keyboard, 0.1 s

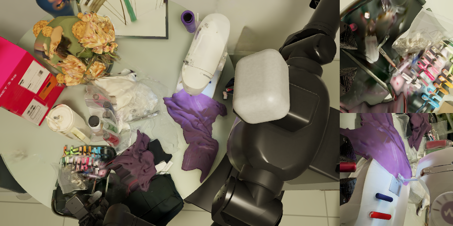R 267 1149 453, -86 49 -17, -15 8 98, 24. L -290 1152 -40, -21 91 37, 79 -7 61, 28. Camera 1258, 0 96 28, 100 0 0

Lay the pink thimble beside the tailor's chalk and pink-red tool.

R> d1 f3 w5 i1 q1 l2 x16 L> a4 f2 s3 x1
